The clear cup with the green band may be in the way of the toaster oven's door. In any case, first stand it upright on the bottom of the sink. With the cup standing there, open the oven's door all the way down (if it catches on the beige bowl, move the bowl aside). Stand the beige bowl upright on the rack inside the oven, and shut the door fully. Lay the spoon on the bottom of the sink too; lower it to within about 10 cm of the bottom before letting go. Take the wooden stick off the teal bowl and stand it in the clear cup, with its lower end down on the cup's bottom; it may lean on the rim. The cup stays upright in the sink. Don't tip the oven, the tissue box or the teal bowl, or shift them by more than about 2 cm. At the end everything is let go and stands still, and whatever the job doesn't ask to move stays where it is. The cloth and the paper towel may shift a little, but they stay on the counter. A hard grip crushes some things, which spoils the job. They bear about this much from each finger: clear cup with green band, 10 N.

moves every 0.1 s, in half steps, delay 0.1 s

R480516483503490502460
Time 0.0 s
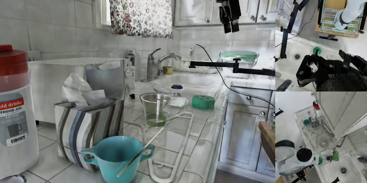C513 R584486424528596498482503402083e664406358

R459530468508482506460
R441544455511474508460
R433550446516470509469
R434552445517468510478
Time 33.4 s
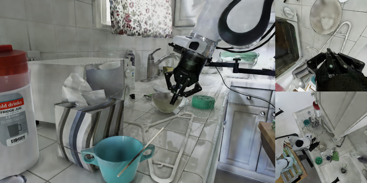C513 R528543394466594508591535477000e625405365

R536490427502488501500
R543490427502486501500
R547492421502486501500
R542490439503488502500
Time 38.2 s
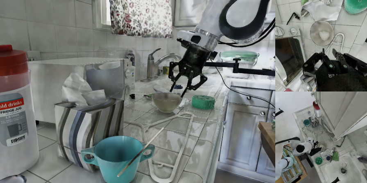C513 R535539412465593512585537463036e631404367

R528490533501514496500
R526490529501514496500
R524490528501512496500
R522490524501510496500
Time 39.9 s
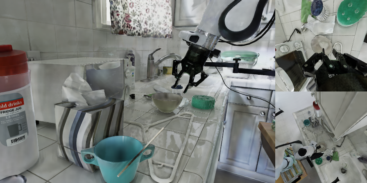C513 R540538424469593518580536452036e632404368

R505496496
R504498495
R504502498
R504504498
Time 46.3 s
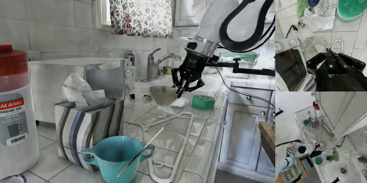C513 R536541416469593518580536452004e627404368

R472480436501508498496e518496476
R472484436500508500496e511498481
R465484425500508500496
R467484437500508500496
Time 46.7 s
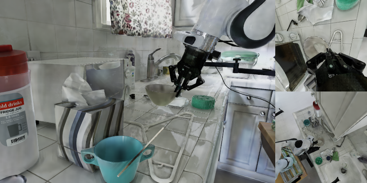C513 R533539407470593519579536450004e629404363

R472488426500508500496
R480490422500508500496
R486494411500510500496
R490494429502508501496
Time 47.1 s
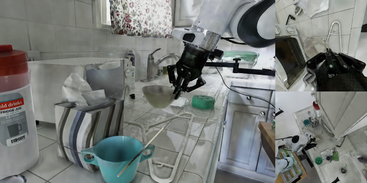C513 R530538394471594519578535447004e631404358

R507502429502508501496
R523510430502508501496
R538518424502510501496
R534514436502508501496
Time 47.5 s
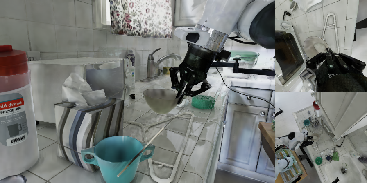C513 R531539385472594520576534445004e633404354

R532518442503506502496
R527520453502506504496
R520522458502506504496
R516522465501504506496
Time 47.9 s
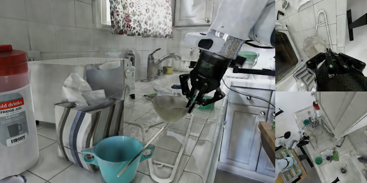C513 R538543375474594522575534443004e635405349

R506516475501504506496
R500516483500502507496
R493514490498502506496e476500510
R489516492498500506496e469500515
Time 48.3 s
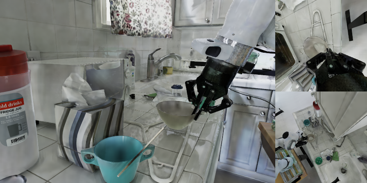C513 R540546373474594523574534443004e635405347

R487518491496500505496
R485522484494500505496
R484524478492500504496
R482518477491500506496
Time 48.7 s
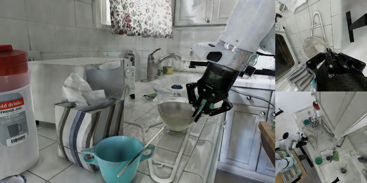C513 R541549375474593526574536443004e632406346

R479510478491500506496
R478504476491500506496
R476500475491500506496
R476498475491500506496
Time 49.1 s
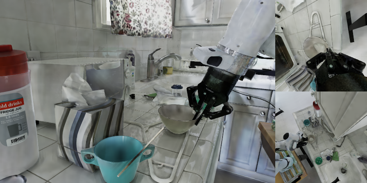C513 R541551375475593526574536443004e629406346

R476498475491498506496
R481500479492498504496
R486500485493500503496
R493502493
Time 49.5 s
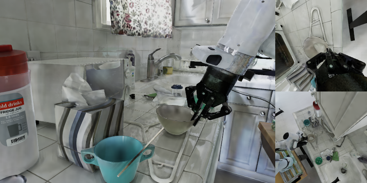C513 R539550372472593523573536442004e628406348

R497500498
hold
hold
R502498504
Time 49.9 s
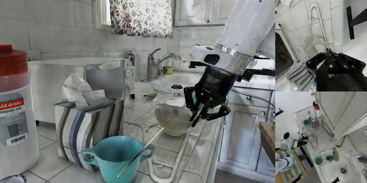C513 R538550372472594521573535441004e627405350

R502498504
R502498504
R502498504
hold
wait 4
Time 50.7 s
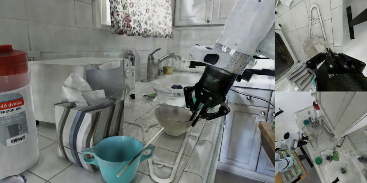C513 R538550372472594521573535441004e628405350

hold
R503500502
R503500502
R503500502
hold
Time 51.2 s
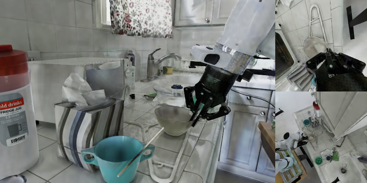C513 R538550372472594522573535441004e628405349

hold
hold
hold
hold
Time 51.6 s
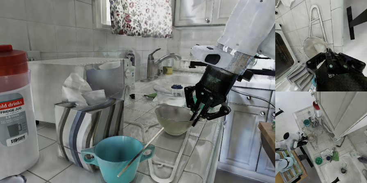C513 R539550372472593522573536442004e628405349

hold
R500500500500500500540
R500500500500500500540
R500500500500500500540
R501500498500500500540
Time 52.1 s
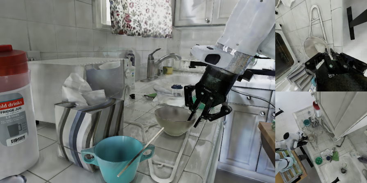C513 R539550372472593522573536442023e629405349

R502468497500498500540
R506434495500498500536
R486408519503488502528e603490515
R465390539504478505519e597490523
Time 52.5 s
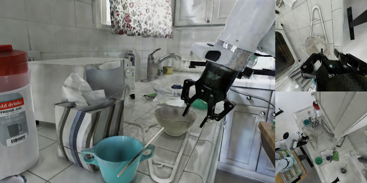C513 R538547372472593522574536443052e632405350

R450396555504472508511e570492533
R445416566504470508500
R445440566504472505500
R463472545500480500500
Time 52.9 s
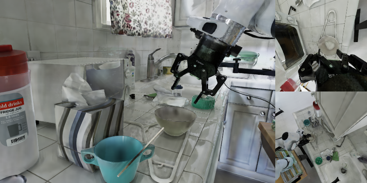C513 R530530381463590521579543457067e643404354

R457478543499482502500
R450482542499480502500
R437478553499478504500
R445488542498484503500
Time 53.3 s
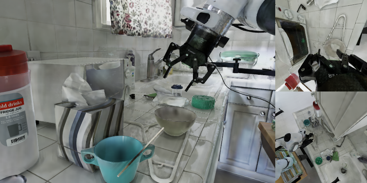C513 R526525387459589519582545465067e643403357

R440490545499488504500
R435492549500488507500
R426488558503488510500
R440496548500492507500
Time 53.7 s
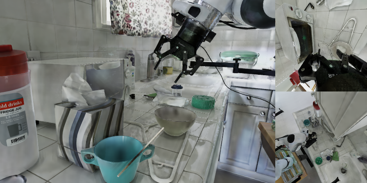C513 R517519395453587517582550473067e640403362

R435500552501494508500
R429500554502496511500
R420496563505498514500
R435504552503500510500
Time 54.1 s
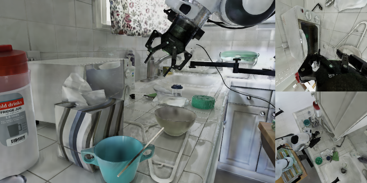C513 R509515402447583517580555476067e635403366

R431508554502502511500
R426508558502504514500
R420506563504506515500
R433510555505506511500
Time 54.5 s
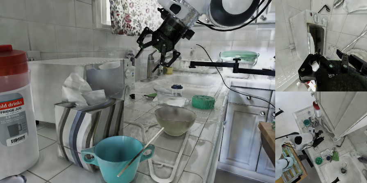C513 R501513409441579519575561476067e628404368

R438512551505506511500
R444512546503506510500
R450512545503506510500
R457514543501506508500
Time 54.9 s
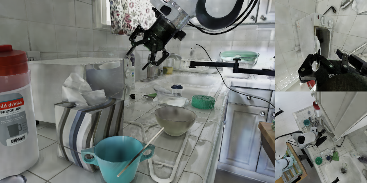C513 R495512413438575521572566477067e622406370

R462516539500506507500
R467516533501504506500
R468516527499504504500
R471516523499504504500
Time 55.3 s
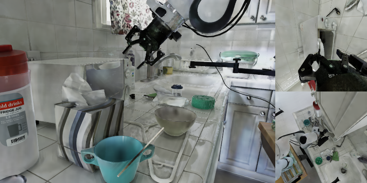C513 R491511418436573524569569477067e617407372

R470516521499504504500
R471516523498504506500
R478518521499504504500
R482518519
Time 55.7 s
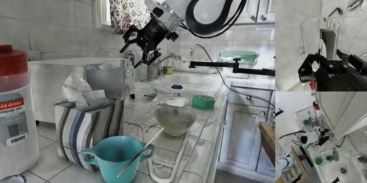C513 R488511419434571524567570477067e616408372

R487520515
R489518512
R489518512
R489518512
R490518510
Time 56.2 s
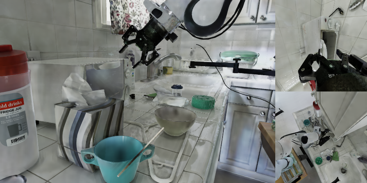C513 R487511420434571525567571477067e614408373

R491514509
R495508504
hold
R501496498
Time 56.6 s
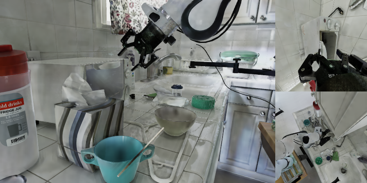C513 R486514421434571525566571476067e612409374

R502494497
R504494498
R504496498
R505496496
R505496496
R505496496
R505496496
R504498498
R506500499
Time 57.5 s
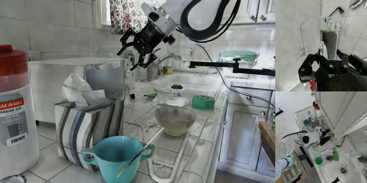C513 R486513421434570525566571476067e612409374

R506502499
R506502499
R506502499
R506502499
R503502500
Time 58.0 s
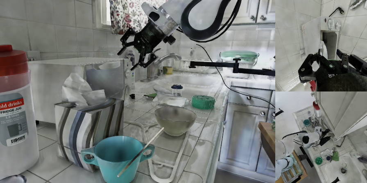C513 R486513421434570525566571476067e612409374

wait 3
R490512503
R482524504
R478530506
R474536508
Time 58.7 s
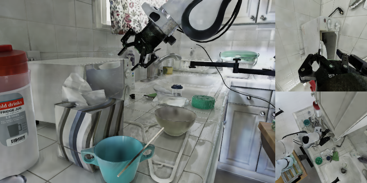C513 R486514421434571525567571476067e612409374

R473536510
R473532510
R473526510
R474522508
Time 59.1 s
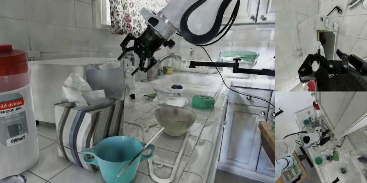C513 R486518421435572524568569475067e610410375

R476518510
R477518508
R484518505
R490518503
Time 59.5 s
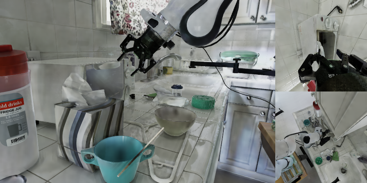C513 R486518421435572525567570475067e609411375

R503520500
R515520496
R531524491
R544526487
R555530483
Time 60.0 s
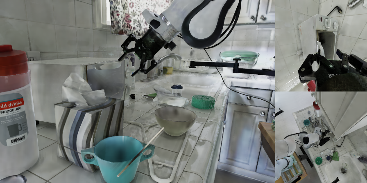C513 R487518421433570525566571476067e609410375

R561534480
R557536482
R553538484
R538520488
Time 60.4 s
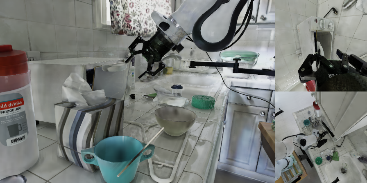C513 R494520418433570525565572476067e612409374

R525504493
R502484501
R484468508
R467464515
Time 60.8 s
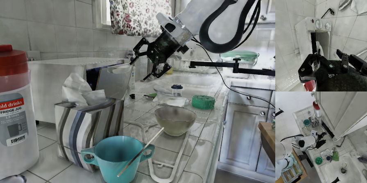C513 R497520417434571525566571476067e614408373

R450468521
R444486523498500499500
R441504524498500496500
R444530523
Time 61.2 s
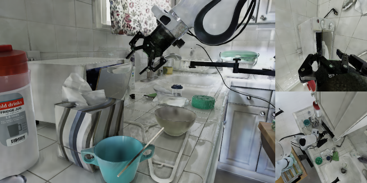C513 R493516418434571525567570475067e615408373

R445552522
R479566512498502496500
R513570502497502493500
R523556499
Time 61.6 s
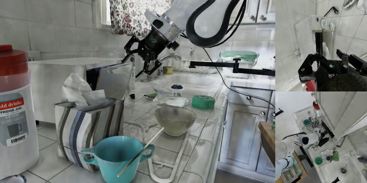C513 R491522420438574524570567474067e611410375

R537556493497502493500
R545562488496502492500
R540556489496502492500
R540564489495502489500
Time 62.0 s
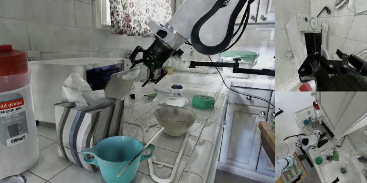C513 R498530418442578522573562472067e610410375

R537572493495502489500
R528564496495502489500
R522570496495502489500
R520572497495500489500
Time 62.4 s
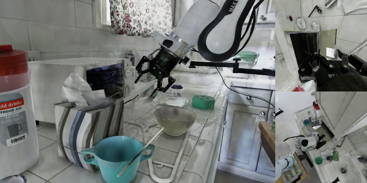C513 R504539416447582520577557471067e608411376

R516574499495500489500
R513576499495500489500
R513568499496502492500
R513560499497500493500
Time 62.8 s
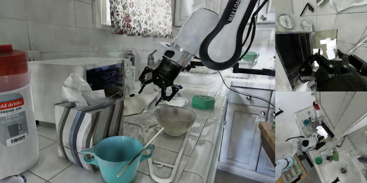C513 R508547414452586519580552470067e605413377

R514528498
R518498496500500497500
R516440495498502496500
R515392489497502490500
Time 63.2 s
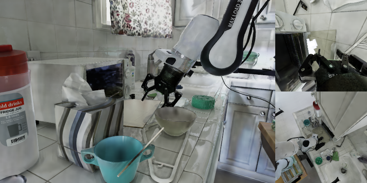C513 R511552413455588517582548469067e606412377

R529390467495506489500
R542404442496508492500
R558434423495512494500
R552468439496510495500
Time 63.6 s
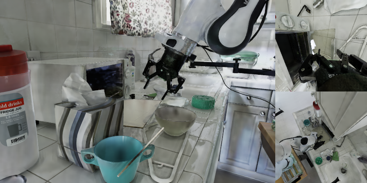C513 R515538407461590517583543465067e618407372

R552488439498510496500
R550496438497512498500
R552500429497512498500
R541498443498510499500
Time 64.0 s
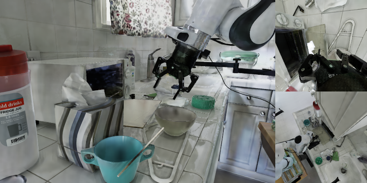C513 R522537399464592517583540461067e627404369

R544494443500510497500
R545492441500512497500
R550492435500512497500
R541492446500510500500
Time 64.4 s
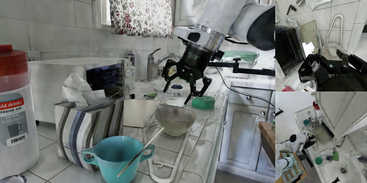C513 R530538388467593518581537455067e634403365

R537492453500508500500
R531492461500508500500
R527492463501506498500
R523492465500506500500
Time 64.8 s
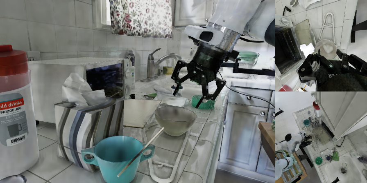C513 R535538382469593519580537452067e640403362

R516492467
R513494472500504500500
R510494475498504499500
R508496476
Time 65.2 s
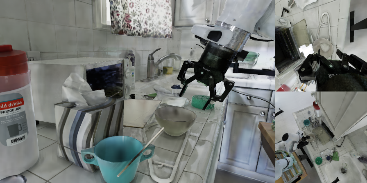C513 R539538377470593520579536451067e644403361

R505496476497504500500
R506496475
R502496480
R500494483
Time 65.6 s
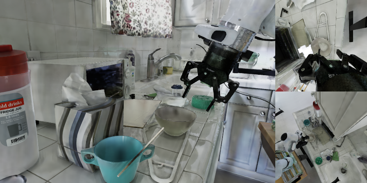C513 R540538375470593520579536450067e645403360

R497494488
R495494489
R494496491
R494496491
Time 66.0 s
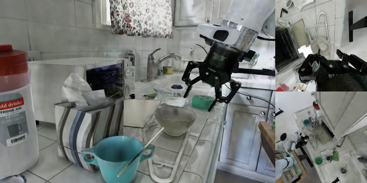C513 R540537375470593520578536449067e646403360

R495496494
R495498496
R496498499
R496498502
